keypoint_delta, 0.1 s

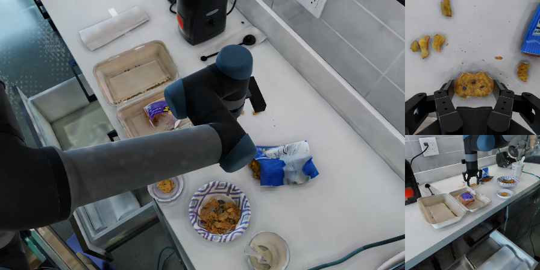R 65 790 429, -1 100 0, 27 0 -96, 57. Camera 815, 0 89 46, 100 0 0

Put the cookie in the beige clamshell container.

R464440522512500500492501504
